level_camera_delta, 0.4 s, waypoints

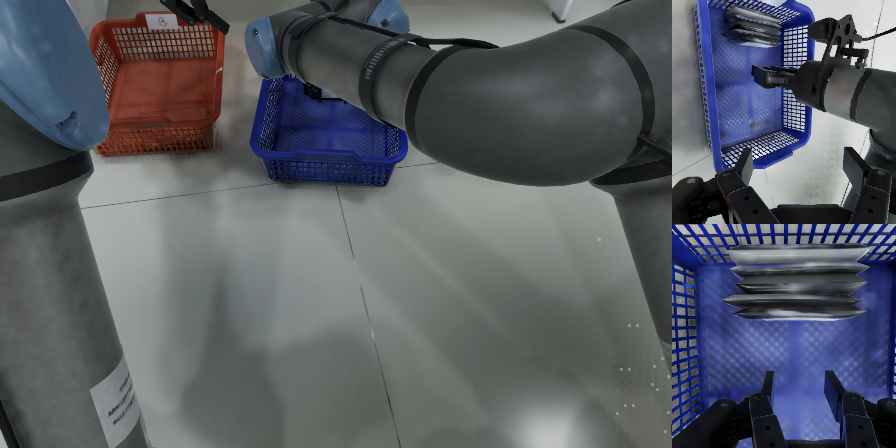R 5 639 785, 1 99 17, 100 0 -5, 44. L -135 428 717, 71 71 -3, 71 -71 -2, 78. Camera 703, 1 80 60, 100 -2 0

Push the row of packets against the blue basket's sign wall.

R499461475500500500499 L500500500500500500501
